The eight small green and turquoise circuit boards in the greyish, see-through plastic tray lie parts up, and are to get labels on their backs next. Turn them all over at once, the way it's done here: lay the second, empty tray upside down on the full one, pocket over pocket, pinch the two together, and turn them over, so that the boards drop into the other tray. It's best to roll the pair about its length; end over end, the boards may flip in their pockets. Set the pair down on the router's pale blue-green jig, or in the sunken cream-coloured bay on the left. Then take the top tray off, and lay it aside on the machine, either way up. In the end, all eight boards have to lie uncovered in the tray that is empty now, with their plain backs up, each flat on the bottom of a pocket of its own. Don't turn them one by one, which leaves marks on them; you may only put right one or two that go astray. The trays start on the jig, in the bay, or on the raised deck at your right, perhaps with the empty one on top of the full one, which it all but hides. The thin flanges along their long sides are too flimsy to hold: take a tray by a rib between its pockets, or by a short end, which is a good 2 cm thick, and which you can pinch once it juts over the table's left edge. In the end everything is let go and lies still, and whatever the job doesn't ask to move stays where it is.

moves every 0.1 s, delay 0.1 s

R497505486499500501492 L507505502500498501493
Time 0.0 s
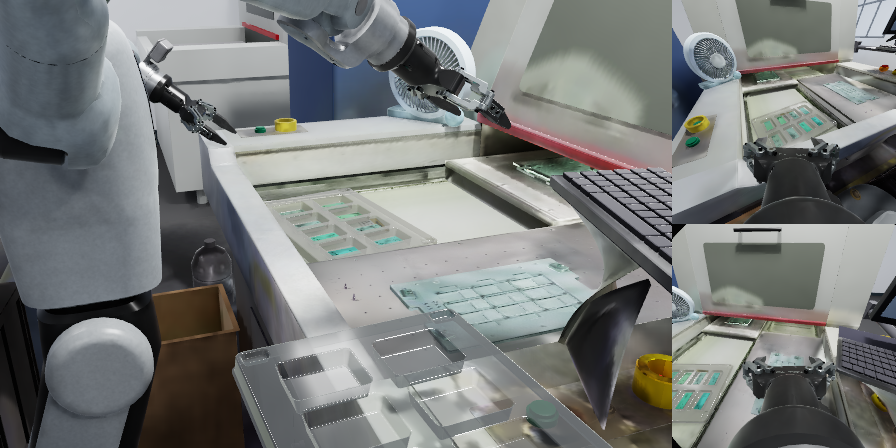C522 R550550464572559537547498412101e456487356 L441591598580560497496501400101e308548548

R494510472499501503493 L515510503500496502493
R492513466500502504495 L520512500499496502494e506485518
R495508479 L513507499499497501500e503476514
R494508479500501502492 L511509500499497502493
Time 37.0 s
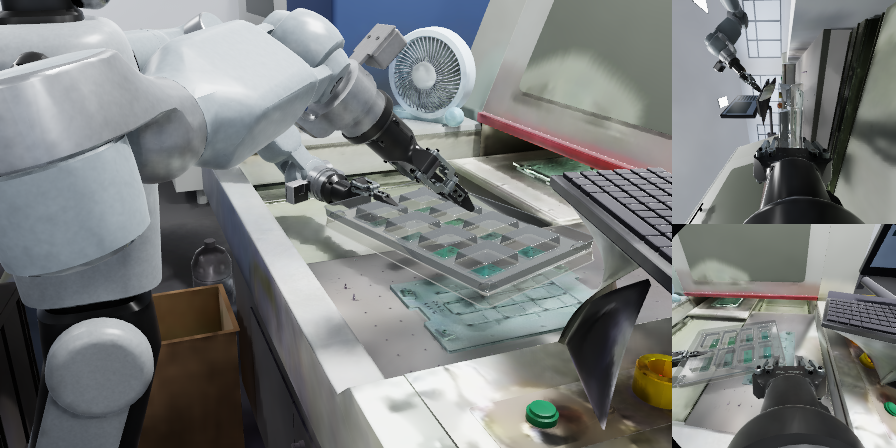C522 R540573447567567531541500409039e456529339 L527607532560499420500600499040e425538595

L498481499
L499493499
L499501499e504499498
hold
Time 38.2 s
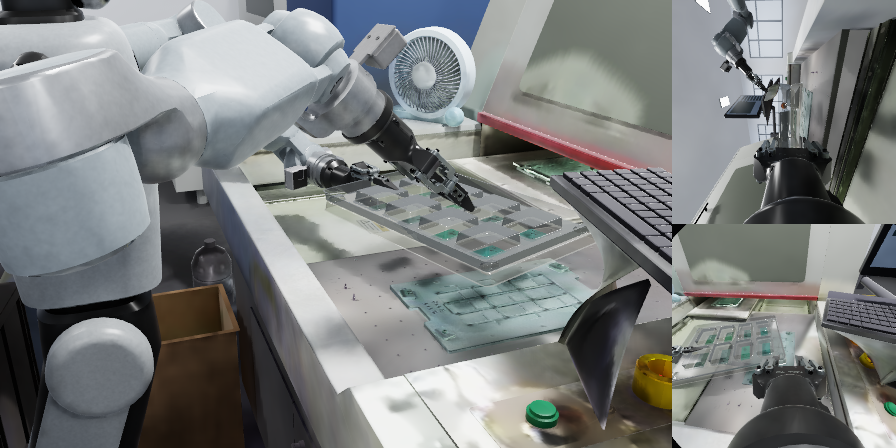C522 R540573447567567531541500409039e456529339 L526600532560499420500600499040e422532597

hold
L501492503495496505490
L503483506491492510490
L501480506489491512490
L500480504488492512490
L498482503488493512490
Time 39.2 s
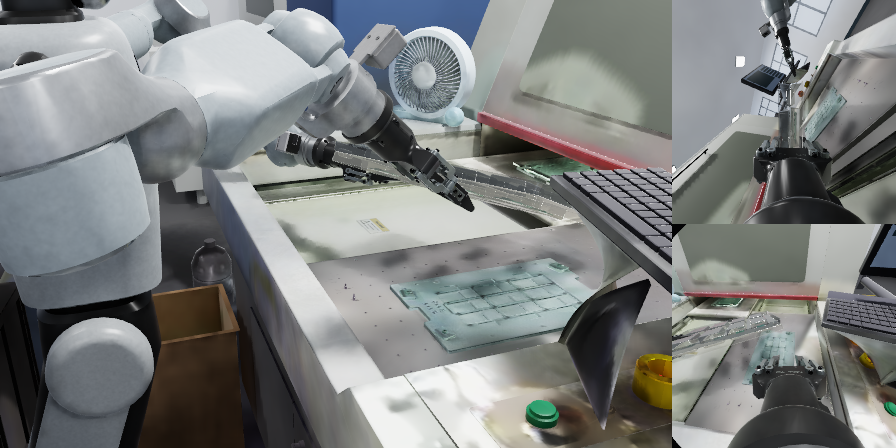C522 R540573447567567531541500409039e456529339 L529587536575498434473590466040e411523599

L496483498486499512490
L496485498486499512490e485498503
L496485498485500512490e482502504
L497482499485500511490
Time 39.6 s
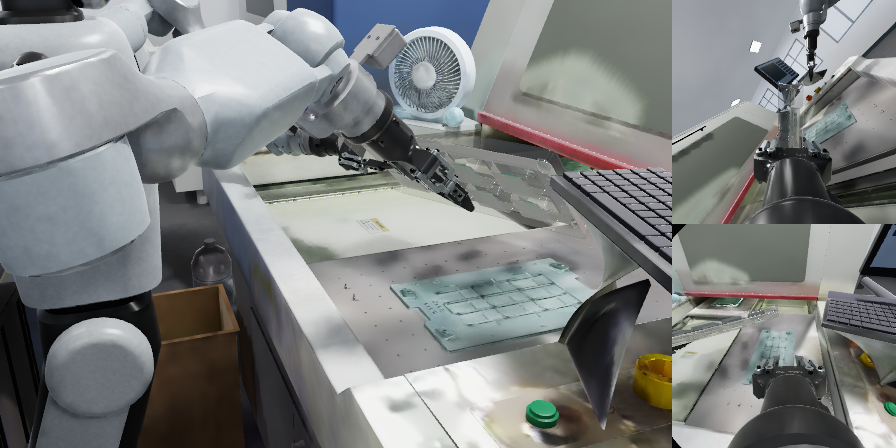C522 R540573447567567531541500409039e456529339 L528581537577499436458575449040e406520600

L498480498486500511490
L497483497486500512490e482503503
L496485498485500512490e479509505
L498486498485500511490
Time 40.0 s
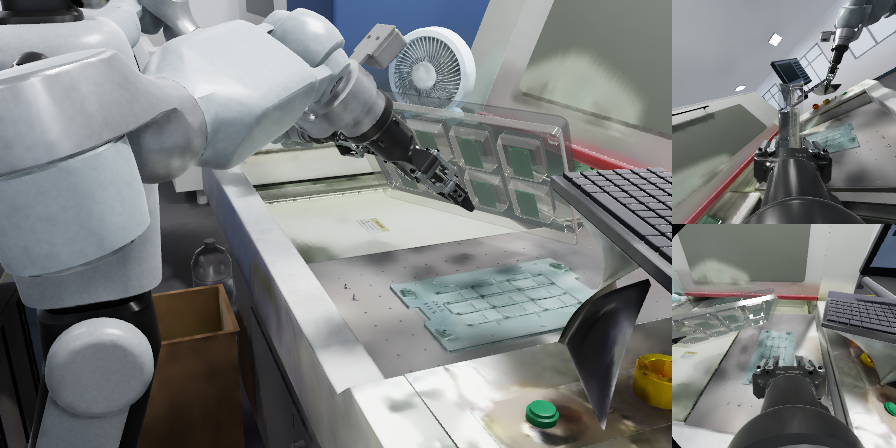C522 R540573447567567531541500409039e456529339 L528575537578500437447554434040e401519600

L499488498486500510490
L499491498486501511490e486513504
L498495499486501511490e485518504
L499495501485500510490
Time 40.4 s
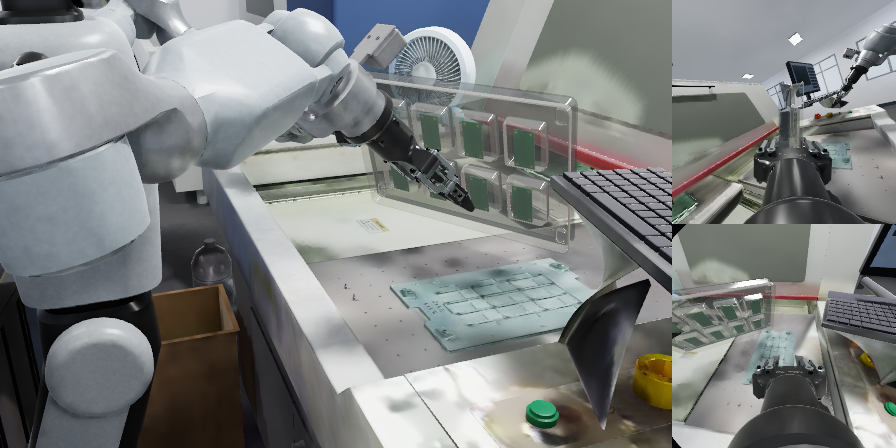C522 R540573447567567531541500409039e456529339 L528572536578501438440529425040e396522602

L500496499485500511490
L499499499485501511490
L499498499486501511490e494510502
L500499501486501511490e494511502
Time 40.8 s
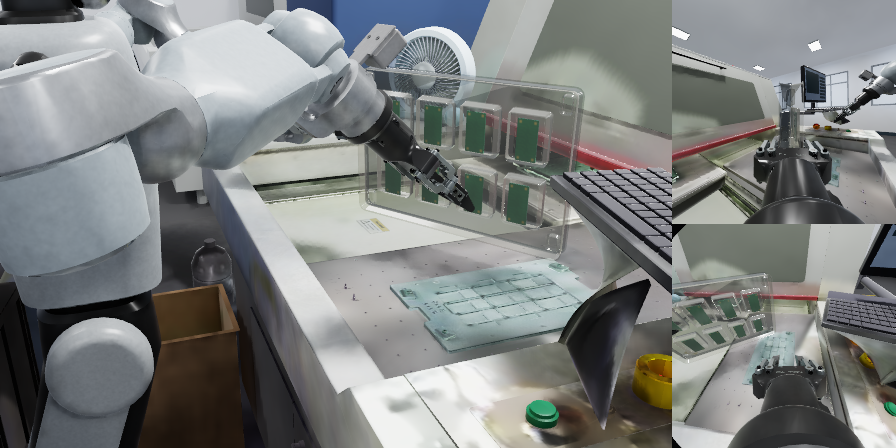C522 R540573447567567531541500409039e456529339 L528572536578501438438501422040e394525602

L500496501485500510490
L501498501486500511490
L500499500486501511490
L500500499485501510490
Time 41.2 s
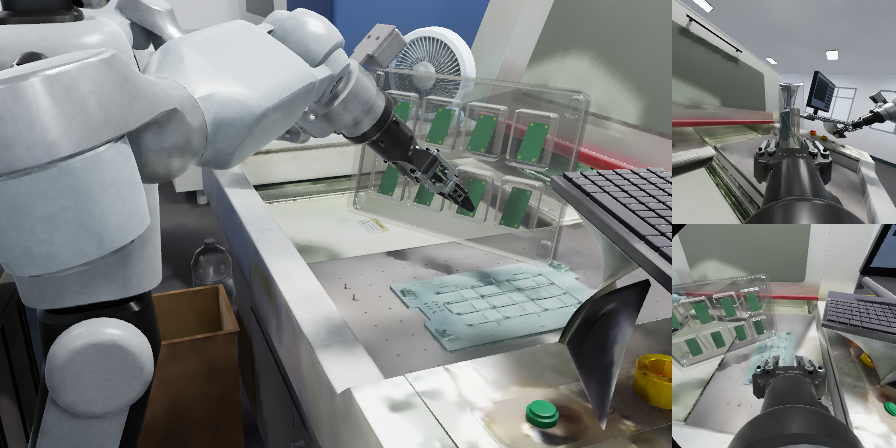C522 R540573447567567531541500409039e456529339 L528572536578501438440474424040e393527603

L502503501485501511490
L502506500486502511490
L503505501487501511490
L504509501486501511490
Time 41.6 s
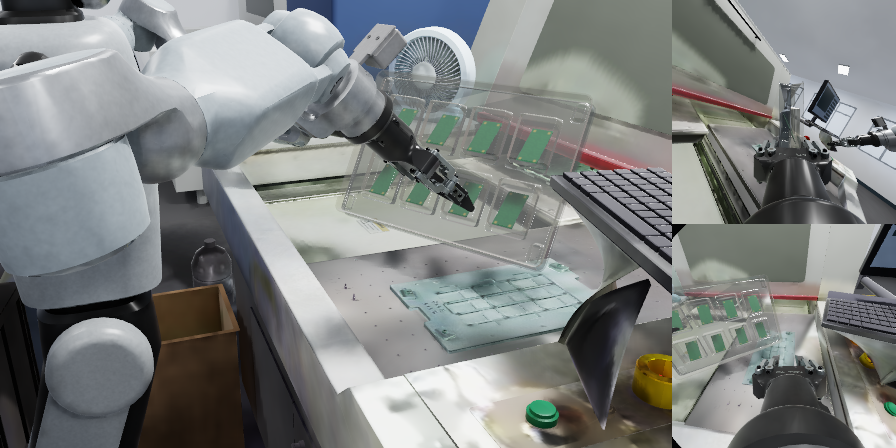C522 R540573447567567531541500409039e456529339 L528575535577502437446448433040e395528603

L504509500486502511490
L504512501486503511490
L505510502486502511490
L506512502486502511490
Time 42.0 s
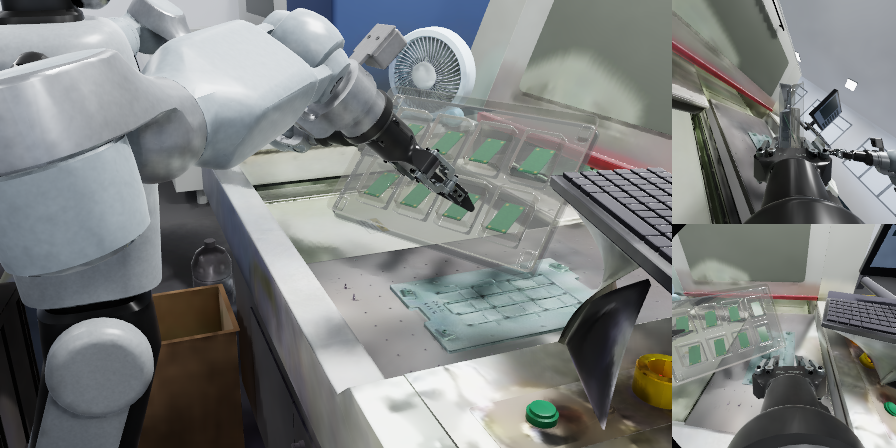C522 R540573447567567531541500409039e456529339 L529580535575502434456427447040e399530602

L505511501486502511490
L506513502486502511490
L506514502486502511490
L507518502487504511490
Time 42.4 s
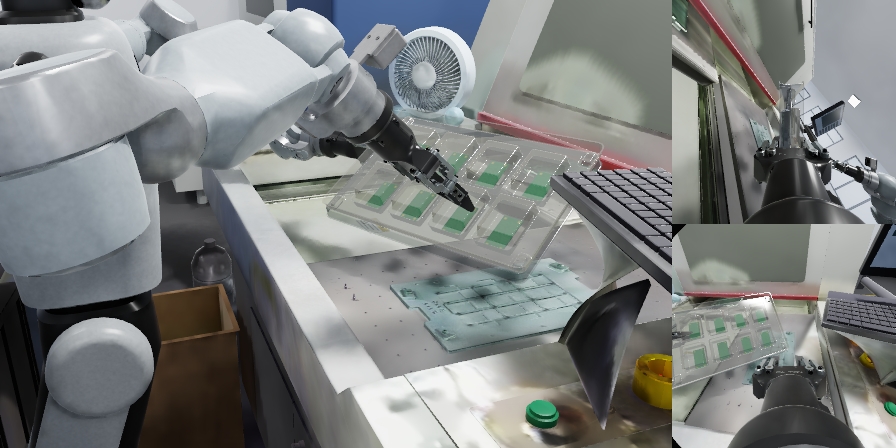C522 R540573447567567531541500409039e456529339 L531586535573502432470411465040e405532602

L508521502488505511490
L510525504488505511490e523518495
L511528504488506511490e525522493
L512530505489506511490
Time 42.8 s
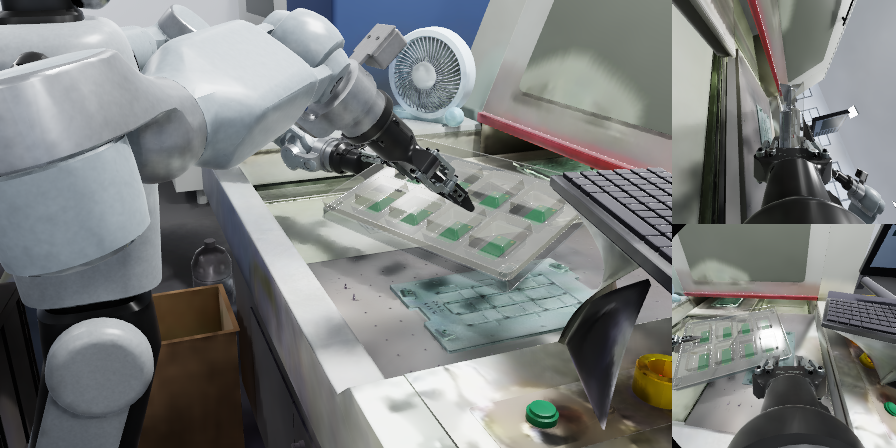C522 R540573447567567531541500409039e456529339 L533596534567502425486402484040e414537599

L512528505490506510490
L509517506494503506490
L507516506497501503490
L504516504496501502490
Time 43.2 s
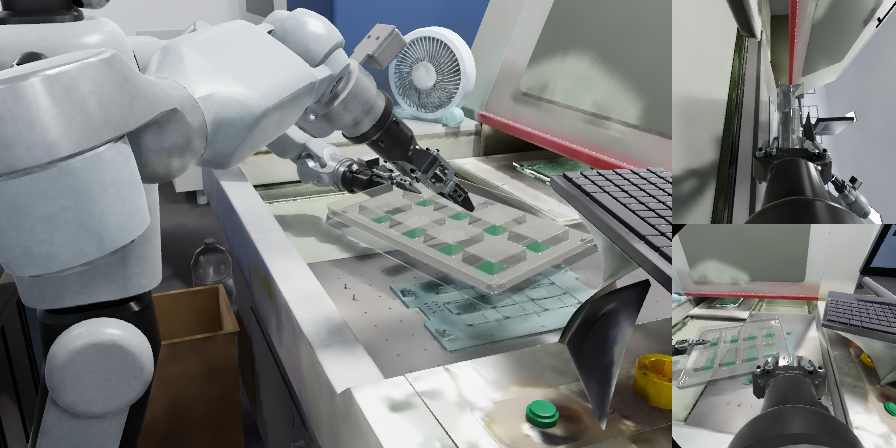C522 R540573447567567531541500409039e456529339 L536606534561502420498400496040e425544595

L502519501497502503490
L502510503e514502493
L503506504e512499494
L501508502
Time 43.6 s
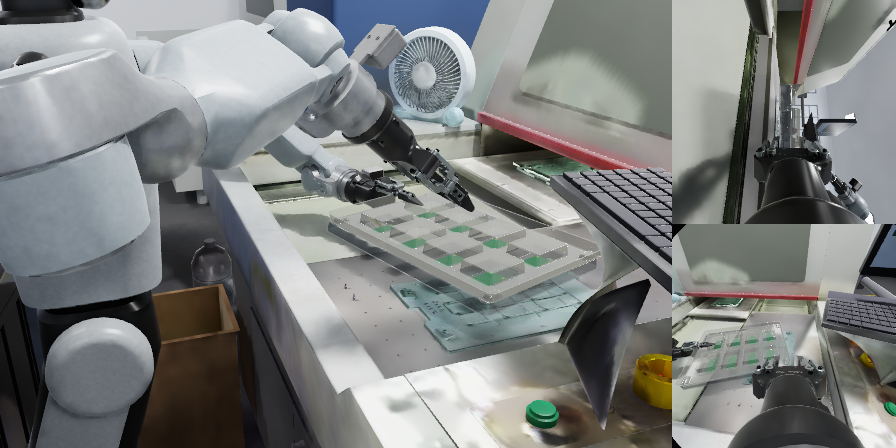C522 R540573447567567531541500409039e456529339 L537612534559502419501400499040e429547593

L501508502
L500507502
L500504502
L500504501e508500496
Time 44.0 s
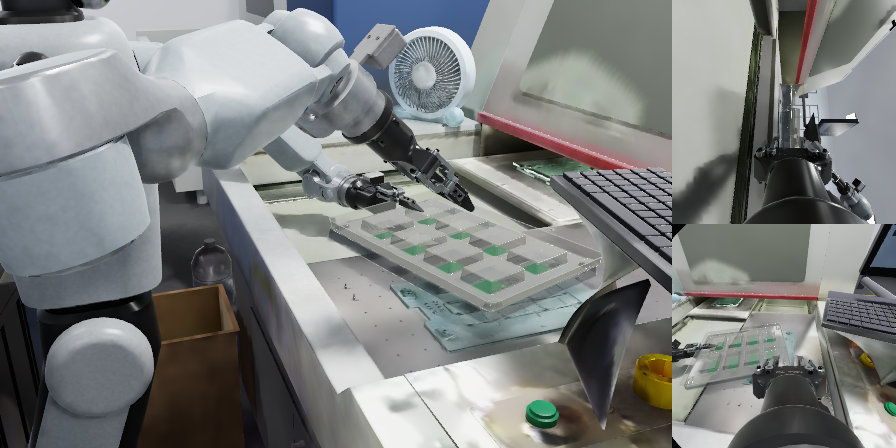C522 R540573447567567531541500409039e456529339 L537615534559502419501400499040e432548591

L500504501e509499495
L501504501
L501502503
L501500502
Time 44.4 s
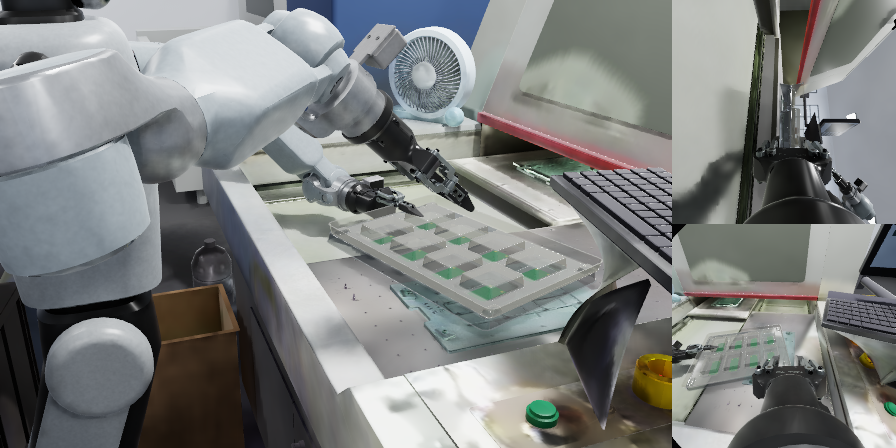C522 R540573447567567531541500409039e456529339 L537618534559502419501400499040e434549590

hold
hold
hold
hold
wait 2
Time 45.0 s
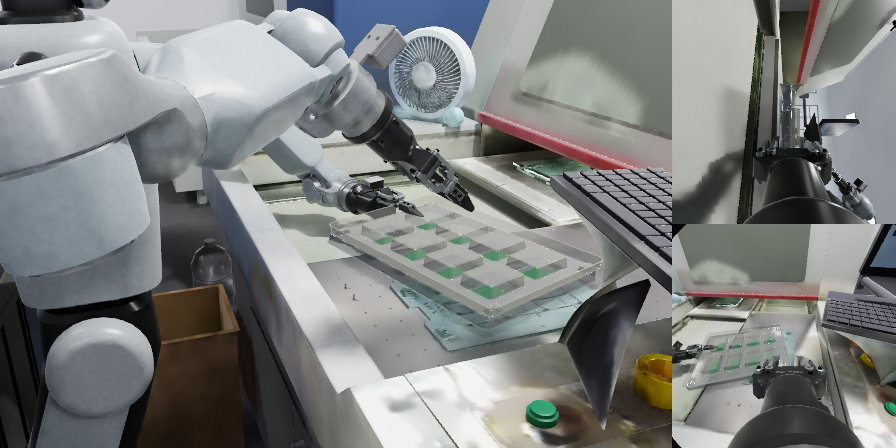C522 R540573447567567531541500409039e457528339 L537618535559501419501400499040e434549590

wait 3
R513507504500502500491 L500500500499500500514
R525514507500503501491 L500500500499500500512
R531520508499503502494 L500501500500500500510
R532519507499504501489 L500504500500500500521
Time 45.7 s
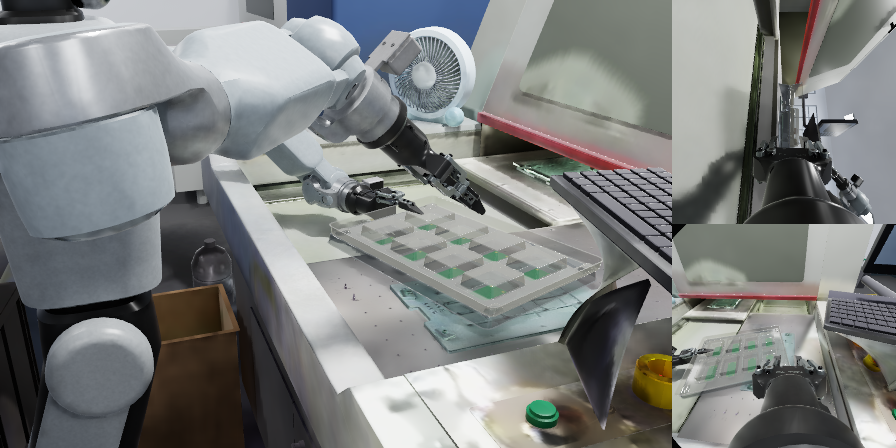C522 R546576449568567529539501408032e462523342 L537617535559500419501400500050e434550590

R532519507499504501490 L500508500500500500519
R532520507499504502492 L499511499500500500514
R533519507499504502488 L499507500
R532519508499504502490 L500502500
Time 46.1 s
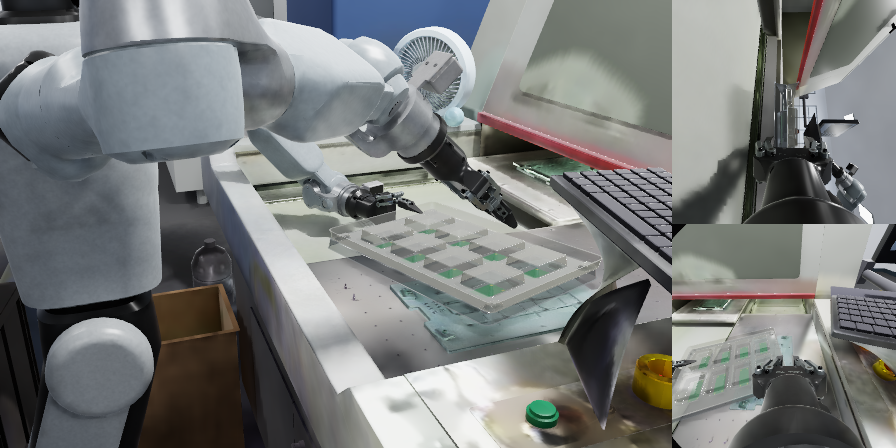C522 R559583452569568525534501406020e472515351 L537620535559500420500400500069e435551589

R532519507499504501493e525485528
R531521507499504501492 L488502505500501501500
R530523507499504501493 L476502510500502501500e491493507
R524519506500503501500 L475503512e491493507
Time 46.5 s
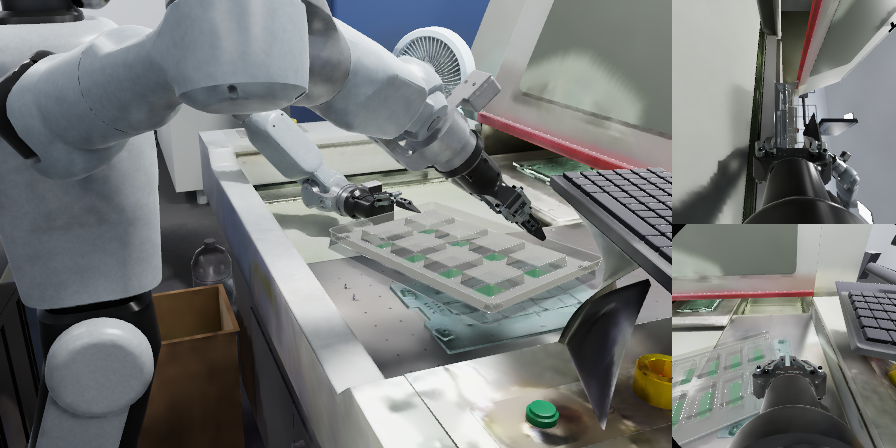C522 R571590456569569521529501404007e482511361 L535619536559500419500400500069e434551590

R519521506500503501496 L473504511500502501500
R517525507 L468503513500503500500
R510519506499501501500 L477504511
R504520503 L477503510500502501500
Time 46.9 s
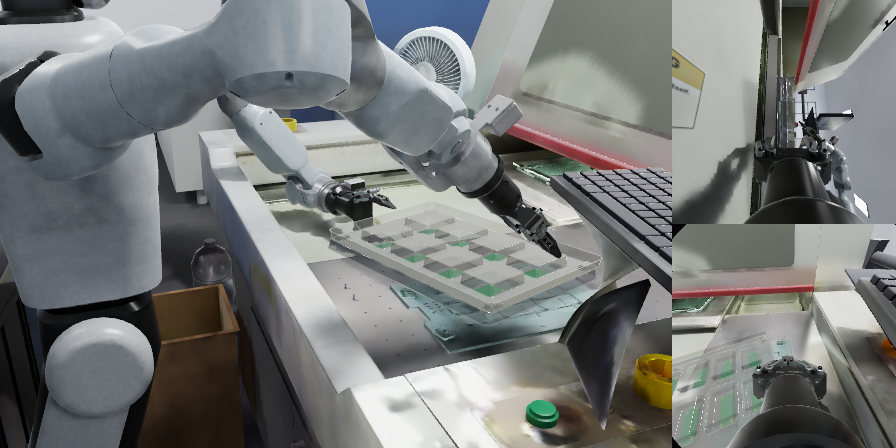C522 R578598459569570519526501403000e489511369 L524620541556500417500400500069e429548593

R501525504 L470501511
R499522503 L477503512
R498522503 L477503510500502501500
R498525505 L471501511500503500500e491495504
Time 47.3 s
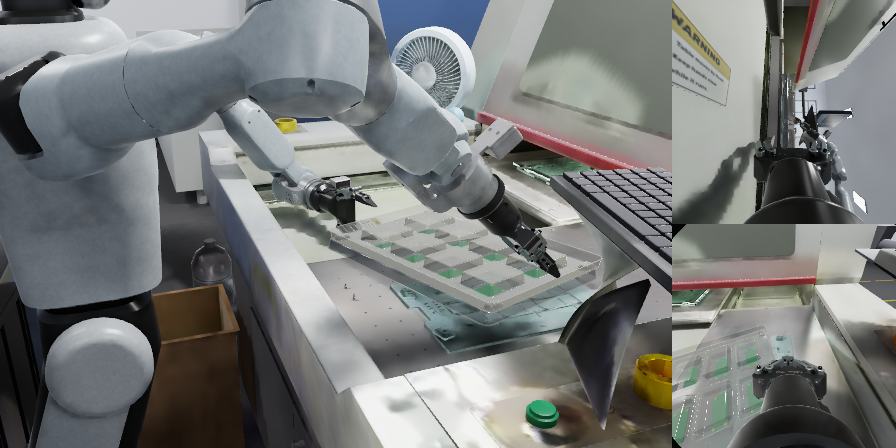C522 R579606460569570518525501403000e492514372 L515620545554500416500400501069e424547596

R496523503 L477504512
R494511506 L490504504
R492501513 L497501499
R488501518 L498501499
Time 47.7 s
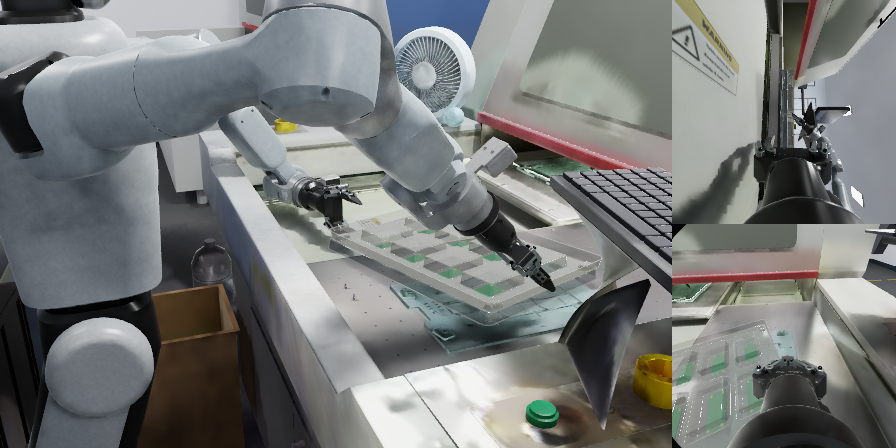C522 R578612461569570518524500403000e495516375 L509620548553500415501400500069e422545597

R487501518 L498502499
R487502517 L498502500
R486503517 L498502500
R486503517 L499502500
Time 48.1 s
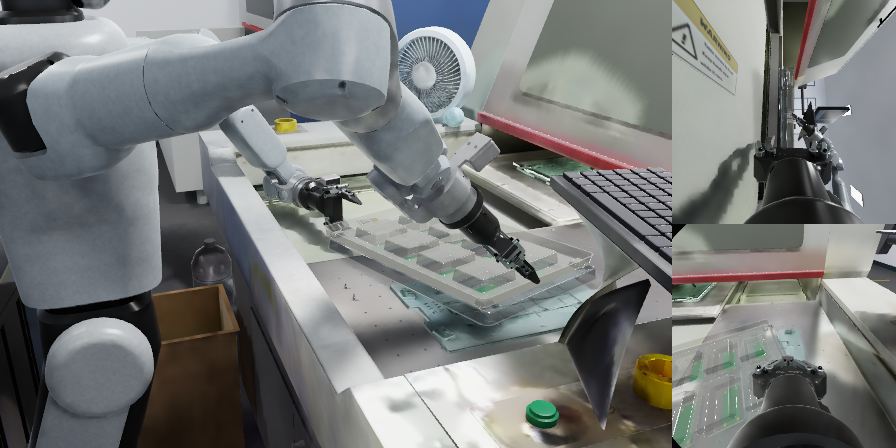C522 R574612467569570518524500403000e497515379 L509620548553500415500400501069e422545597

R486502518
R487502518
R487502517
R495494506
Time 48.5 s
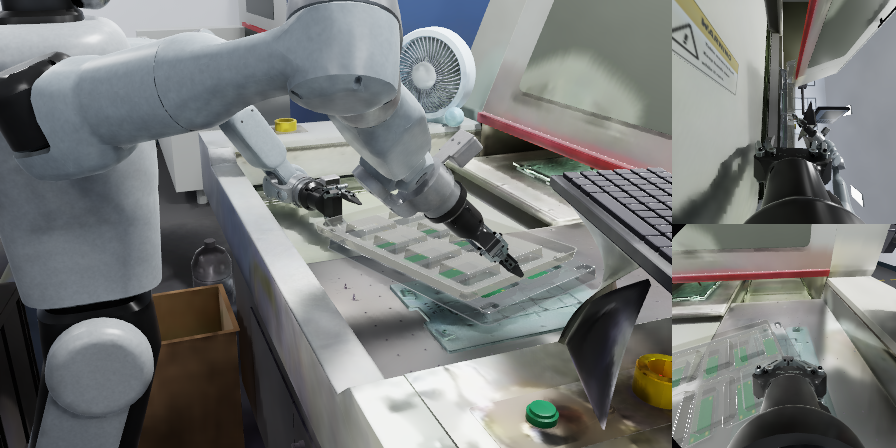C522 R570613474569570518524500403000e499515383 L509620548553500415501400500069e422545597

R502485495e494489494
R506471492e490483489
R504465495
R503466498
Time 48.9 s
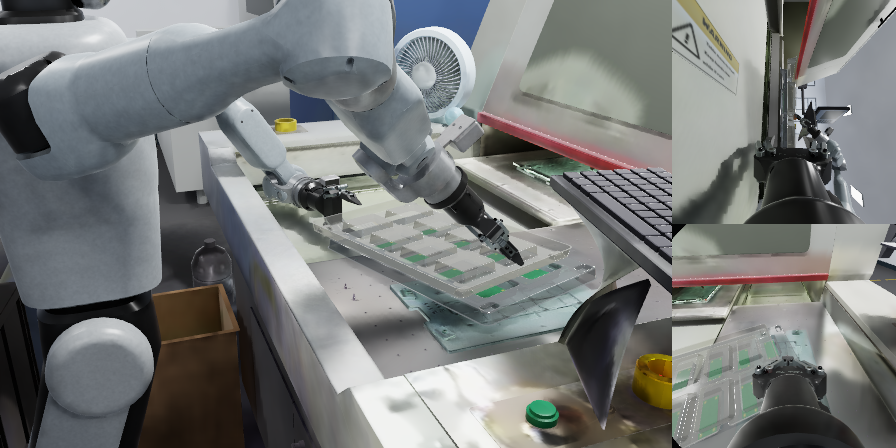C522 R570606472568571518525500403000e497511381 L509620548553500415501400501069e421545597

R502478500
R501483500
R500484499
R502482499
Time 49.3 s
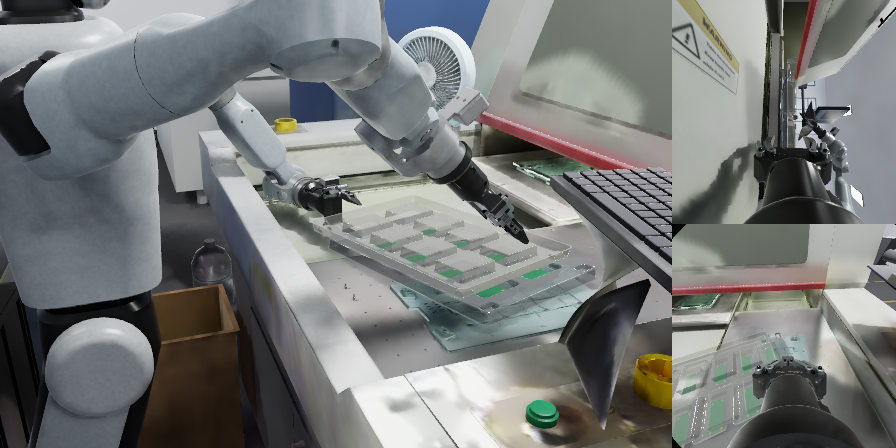C522 R570597472568571518525500403000e494508379 L509620548553500415501400500069e422545597

R501486499
R500489500
R500490500
R500492500
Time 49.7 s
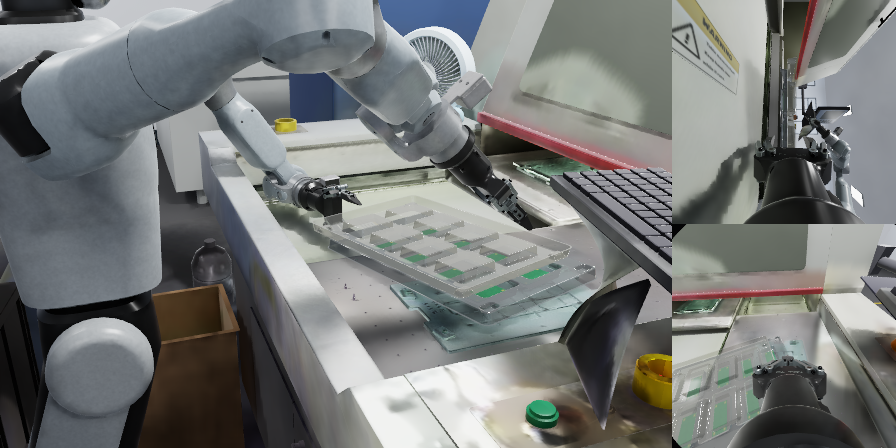C522 R571592471568571518525500403000e493506377 L509620548553500415501400500069e422545597

R500493500
R500494500
R500494500
R500494500
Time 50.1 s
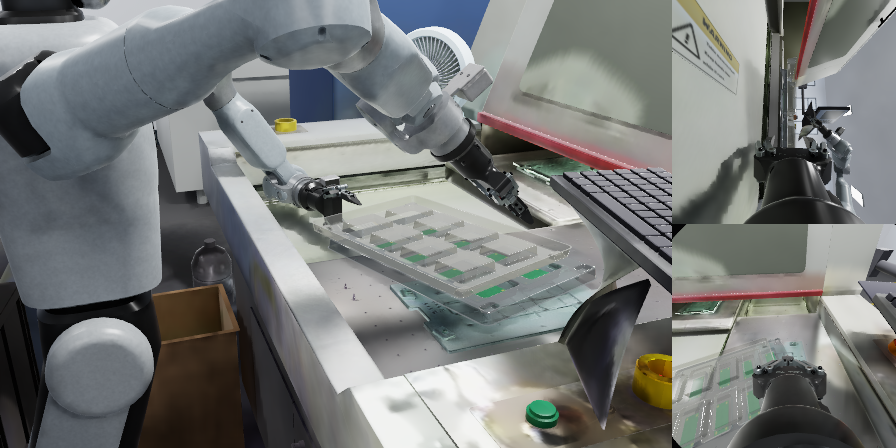C522 R571589471568571518525500403000e492505377 L509620548553500415501400500069e422545597

R500495500
R500497500
hold
hold
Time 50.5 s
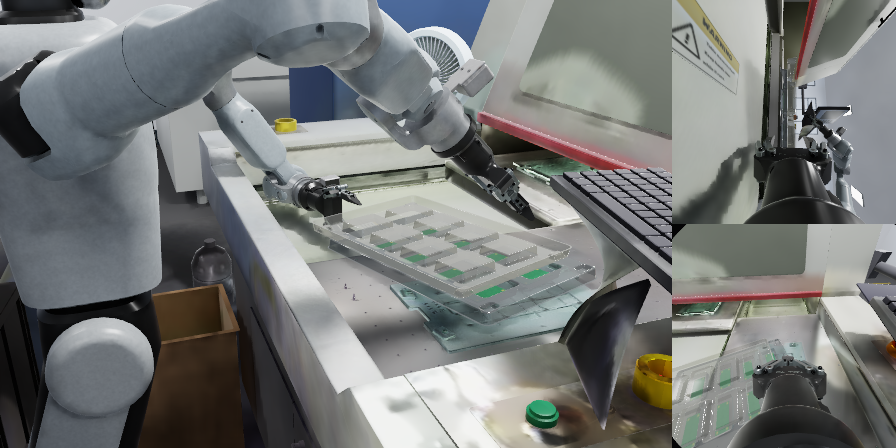C522 R571588471569571518525500403000e491505376 L509620548553500415501400500069e422545597

hold
L501495500500501500492
L503490499500501500492
L505487499500501500483
L503489499500501500487
L501492500500500500474
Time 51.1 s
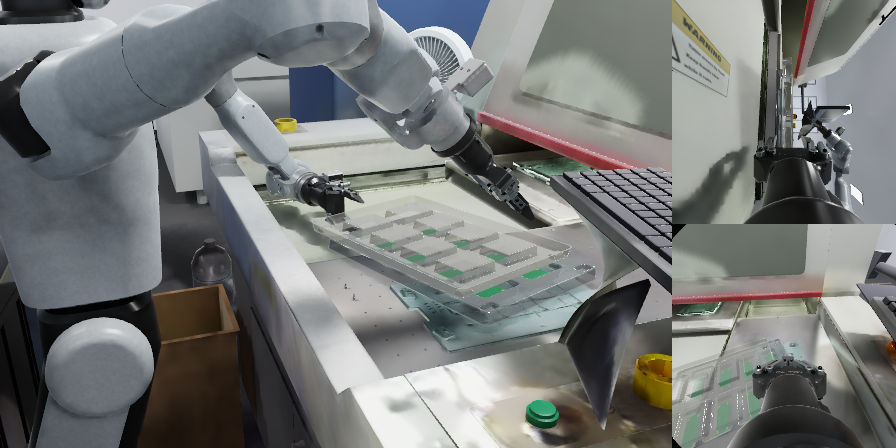C522 R571588471569571518525500403000e491505376 L510617548552501414501400500057e422544597

L500494500500500500480
L500496500500500500460
L500497500500500500462
L500497500499499500474
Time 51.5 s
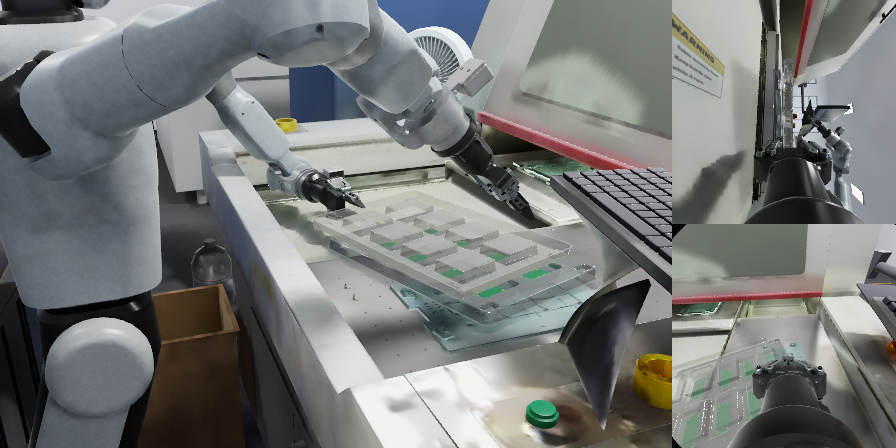C522 R571588471569571518525500403000e491505376 L510616548551501414501400499023e421542597

L500499500499499500481
L500499500500500500481
L500499500500500500481
L500493500
L500486500
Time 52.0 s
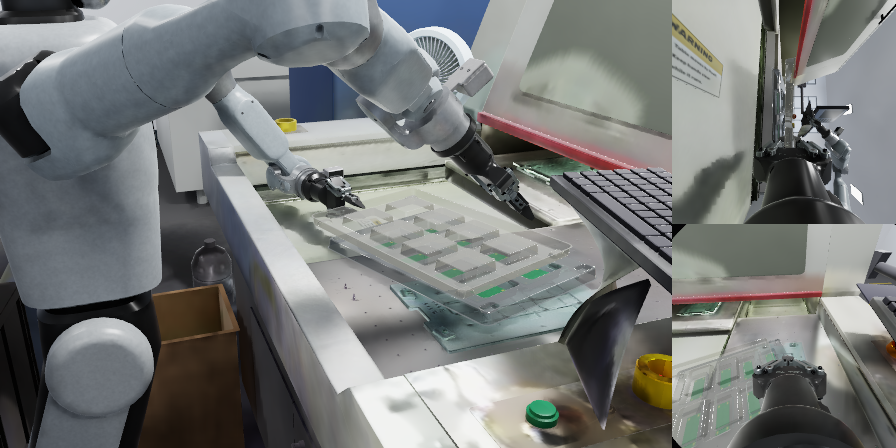C522 R571588471569571518525500403000e491505376 L510615548552501414501400500020e420541597

L500470500
L500458499
L501450499
L500449498
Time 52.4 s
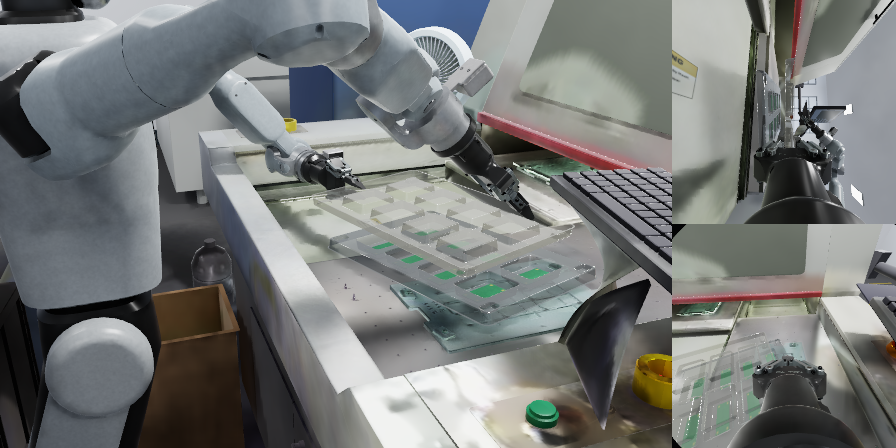C522 R571588471569571518525500403000e491505376 L510603548552502415502400499020e415534599

L499468498
L499489497
L498502499
L500499500
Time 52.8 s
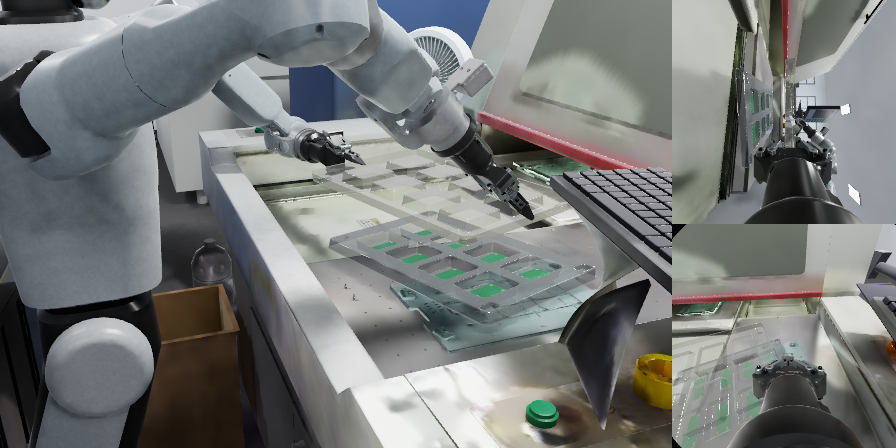C522 R571588471569571518525500403000e491505376 L510593548552501414501400499020e410527600

hold
L500498500
L500498500
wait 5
L497497512501492500490
L493495524501484501490
L488496528500481502490
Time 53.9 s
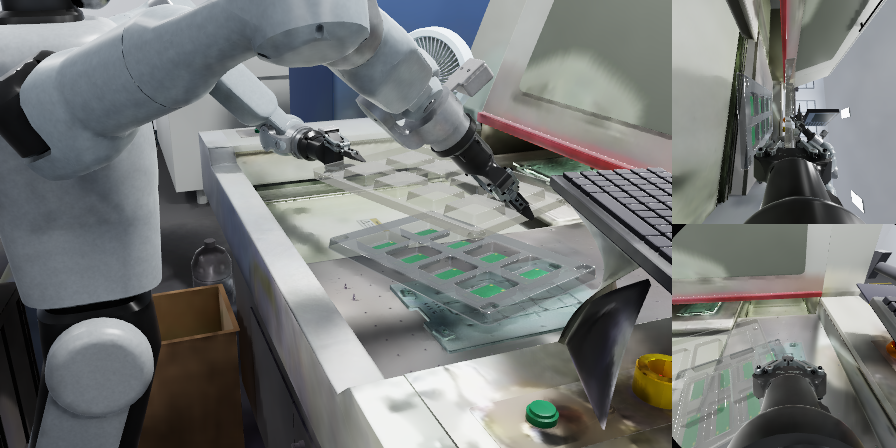C522 R571588471569571518525500403000e491505376 L510592552559502419501400499020e405526601

L487497524500482502490e449496503
L488495525500482501490e446501500
L488496525500482501490
L489496525500481501490
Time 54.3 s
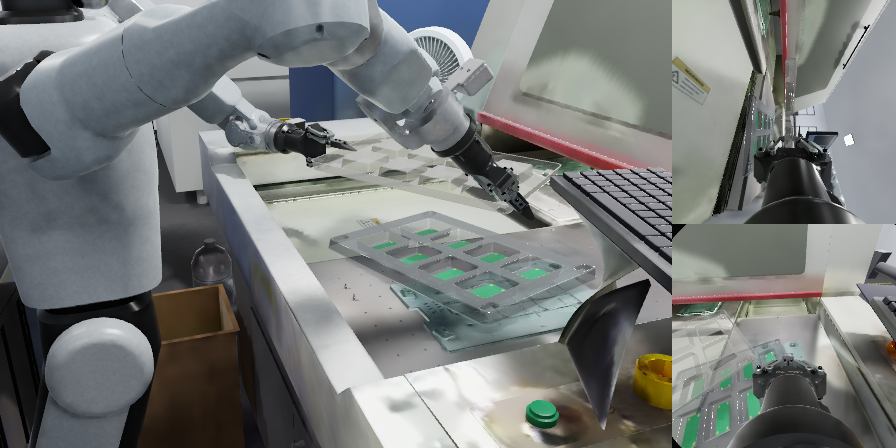C522 R571588471569571518525500403000e491505376 L506590564579504438504400498020e381527602

L490495524500481501490
R490506510500497500514 L490496521500482502490
R480513520500494501508 L492497519500483502490
R482512517500494501506 L496494511500490500490
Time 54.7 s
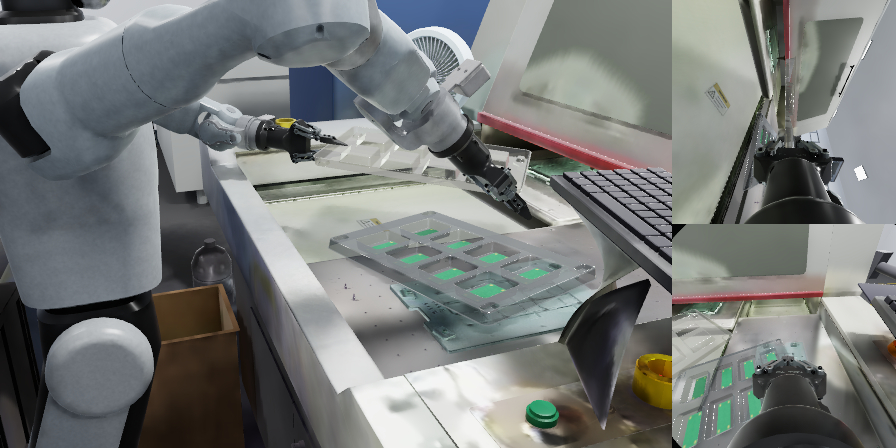C522 R569589473568571519527500404004e492505377 L502591575592508462508400499020e354543595

R483512517499494501506 L496495510500490501490
R480514521499492501506 L495501516501485504490
R483512518500494501505 L495501509500489502490
R483512516500494501508 L497499505500490502490
